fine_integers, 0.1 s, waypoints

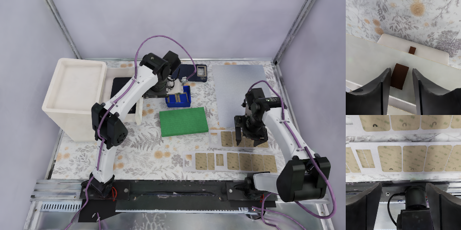R 174 -283 121, 7 0 -100, -6 -100 0, 67. L 365 134 204, 29 18 -94, -94 -9 -31, 32. Camera -182 7 951, 51 2 -86, 1 -100 -1
17379,-28250,12098,-31375,908,-1101,6721,36467,13369,20380,-20967,18558,-1444,3190

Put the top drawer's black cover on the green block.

17357,-28230,12090,-31359,884,-1045,6596,36313,12986,23697,-20501,19142,-2997,3103
